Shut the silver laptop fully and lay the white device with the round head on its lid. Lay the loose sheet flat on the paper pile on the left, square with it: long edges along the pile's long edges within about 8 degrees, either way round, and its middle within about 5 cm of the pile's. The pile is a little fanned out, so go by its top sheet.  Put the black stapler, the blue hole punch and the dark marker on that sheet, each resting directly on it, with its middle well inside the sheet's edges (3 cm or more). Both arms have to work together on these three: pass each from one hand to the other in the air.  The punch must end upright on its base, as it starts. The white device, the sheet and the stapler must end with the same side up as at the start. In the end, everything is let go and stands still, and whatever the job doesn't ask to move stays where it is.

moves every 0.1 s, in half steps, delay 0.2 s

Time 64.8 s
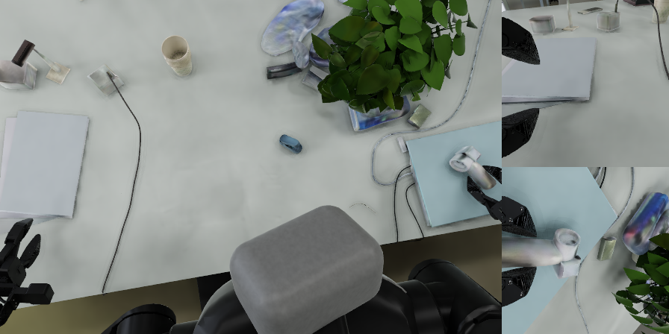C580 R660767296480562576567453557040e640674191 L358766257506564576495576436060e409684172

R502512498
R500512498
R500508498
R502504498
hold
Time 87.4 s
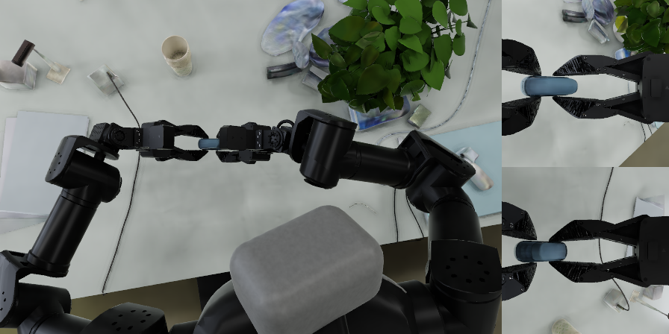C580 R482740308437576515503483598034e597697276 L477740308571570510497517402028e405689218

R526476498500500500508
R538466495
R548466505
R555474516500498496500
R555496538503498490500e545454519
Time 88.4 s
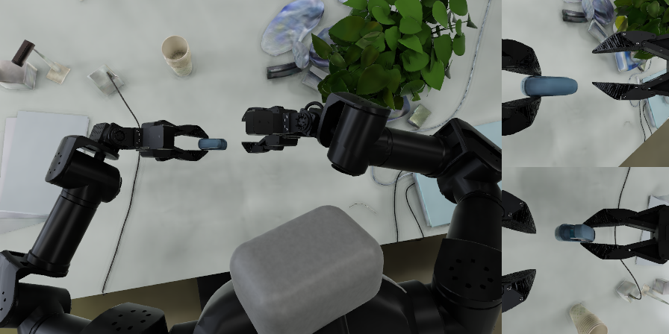C580 R499735317442580516499480598049e610687280 L477740308571570510497517401028e405689218

R525522538503500490500
R527522540503500490500
R531528548503498490500
R542536563503500486500
R529524540501500490500
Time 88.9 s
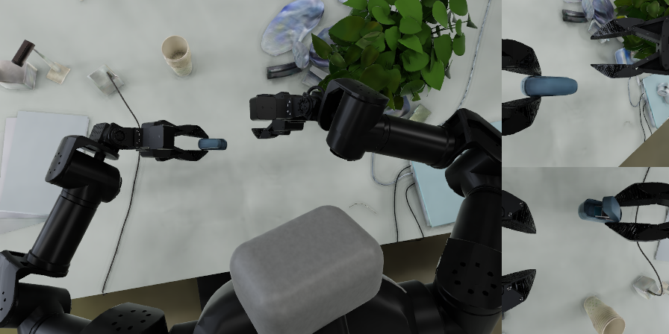C580 R506742328449584517496478597049e611682282 L477740307571570510497517401028e405689218

R525520540501500490506
R529526548503498490506
R540534561505498488500
R527524538501500490500
R529522540501500490500
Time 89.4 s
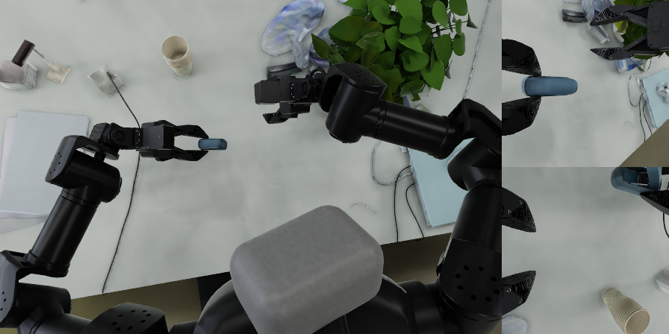C580 R513749340456588519493476597054e610678285 L477740307571570510497517401028e405689218

R529524548503498490500
R544534561503500486500
R525522538503500492500
R523520538503500492500
R531528548503498488500
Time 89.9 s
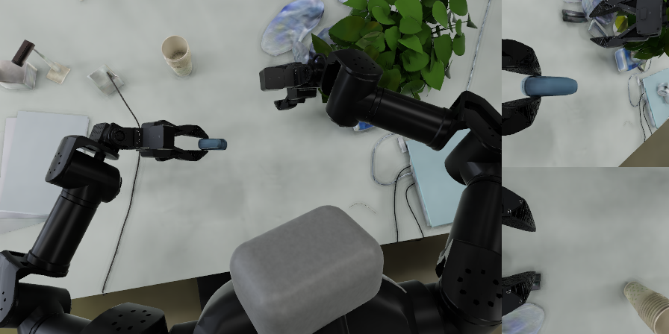C580 R520755350463591520490475596055e608676287 L477740307571570510497517401028e405689218

R542534561503500486500
R527520540501500492500
R526520536501500492500
R525522542503500490500
R531524544503500490500
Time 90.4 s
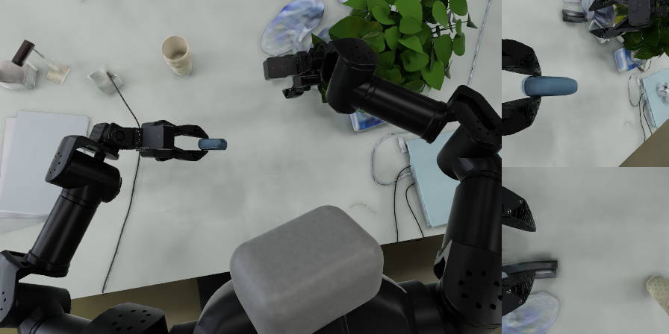C580 R526761360469593521487474596055e603676290 L477740307571570510497517401028e405689218

R526518536503500492500
R518510523
R513508517500500496505
R513508519500500496505
R515508519500500496500
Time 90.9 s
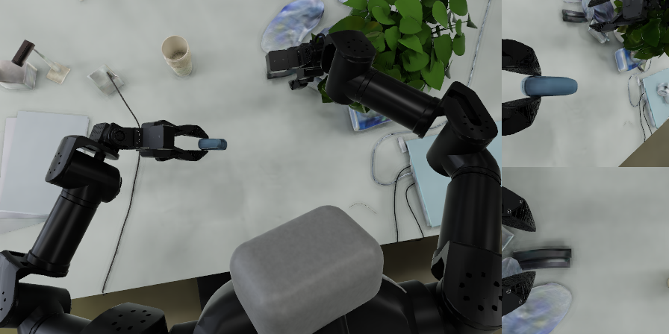C580 R531765368475594523485473595056e598676291 L477740307571570510497517401028e405689218

R513506515
R511506513500500496500
R509504511
R507504511
R509504511500500498500
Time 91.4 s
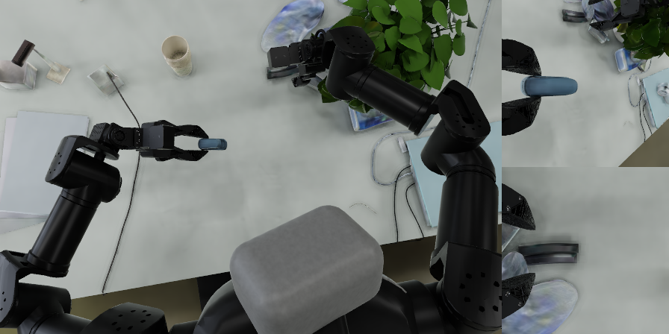C580 R533767371477594523484473595059e596676292 L477740307571570510497517401028e405689218

R511504511
R506500506
R506498504
R504498502
R504498502
